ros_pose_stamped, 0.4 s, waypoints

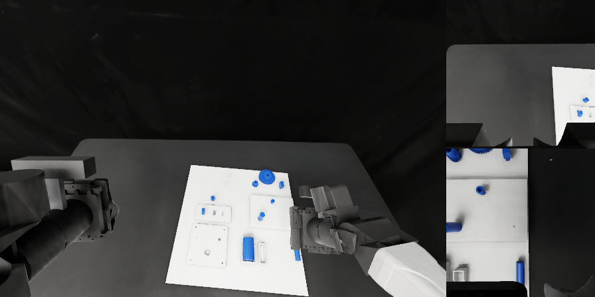R 297 -220 74, 35 -4 -94, -12 -99 0, 63. L 341 248 235, 76 -1 -64, -2 -100 0, 27. Camera 187 33 632, 63 -6 -77, -5 -100 4
right_pose: {position: {x: 0.2971, y: -0.2199, z: 0.0743}, orientation: {x: 0.983, y: -0.058, z: 0.176, w: 0.011}}
right_gripper: {position: 0.0629}
left_pose: {position: {x: 0.3414, y: 0.2477, z: 0.2348}, orientation: {x: 0.907, y: -0.008, z: 0.421, w: 0.002}}
left_gripper: {position: 0.0272}

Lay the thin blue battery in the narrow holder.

right_pose: {position: {x: 0.2872, y: -0.2191, z: 0.0596}, orientation: {x: 0.986, y: -0.056, z: 0.154, w: 0.009}}
right_gripper: {position: 0.0626}
left_pose: {position: {x: 0.3415, y: 0.2476, z: 0.2349}, orientation: {x: 0.907, y: -0.008, z: 0.422, w: 0.002}}
left_gripper: {position: 0.0268}
